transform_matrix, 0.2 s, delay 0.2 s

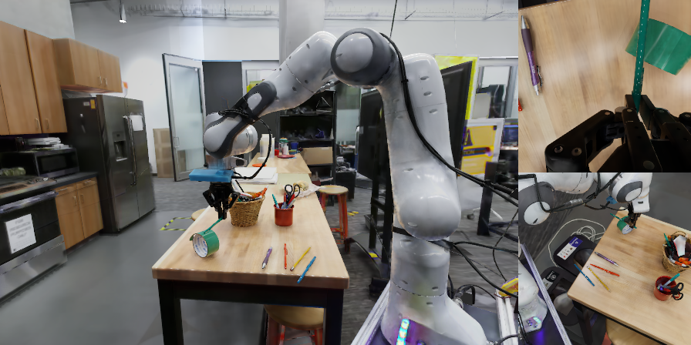R 571 61 124, -2 0 -100, 93 37 -1, 10. Camera -63 636 440, 62 -76 -19, -78 -63 -1
matrix: -0.372 0.928 -0.015 0.571 0.928 0.372 0.002 0.061 0.007 -0.013 -1.000 0.124; gripper: 0.010

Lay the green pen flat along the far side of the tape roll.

matrix: -0.147 0.989 -0.007 0.630 0.989 0.147 0.000 0.061 0.001 -0.007 -1.000 0.122; gripper: 0.000
